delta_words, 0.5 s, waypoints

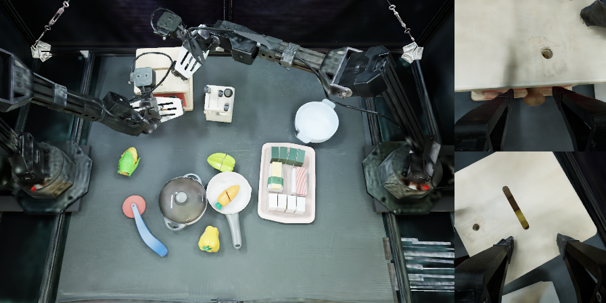R -126 778 593, -54 81 23, 40 1 91, 48. L -169 849 514, 13 70 70, 98 -21 3, 45. Camera 900, 1 92 40, 100 -1 0

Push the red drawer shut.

R right 2 down 11 near 2 tipright 1 close 1 L left 2 up 2 away 6 ccw 1 open 1
